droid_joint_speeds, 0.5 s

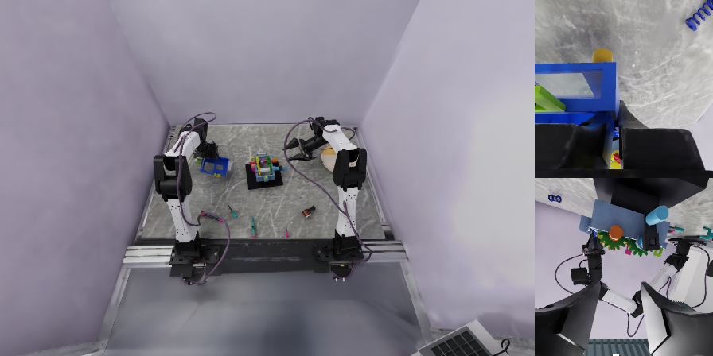R joints 6 131 115 -72 -51 75, 422 -102 157, -6 78 -62, -93 -27 -24, 53. L joints -3 118 97 -53 0 -83, 455 253 87, 28 0 -96, 95 -17 27, 6. Camera -196 22 937, 53 -3 -85, -2 -100 2

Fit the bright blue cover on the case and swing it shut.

[-0.02, -0.15, 0.15, -0.30, -0.02, -0.45, 0.38, -0.19, -0.24, -0.19, 0.11, -0.14, 0.27, 1.00]
